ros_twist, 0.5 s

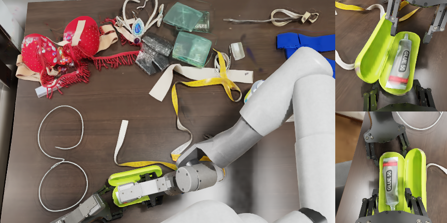R 244 25 73, 22 48 -85, 97 -24 11, 50. L 269 103 15, 7 -84 -53, -100 -8 0, 65. Camera 112 19 1125, 28 -15 -95, -48 -88 0

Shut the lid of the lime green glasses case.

right_twist: {linear: {x: 0.008, y: 0.009, z: 0.052}, angular: {x: 0.06, y: 0.19, z: -0.03}}
right_gripper: {position: 0.072}
left_twist: {linear: {x: 0.000, y: 0.000, z: 0.000}, angular: {x: 0.00, y: 0.00, z: 0.00}}
left_gripper: {position: 0.048}
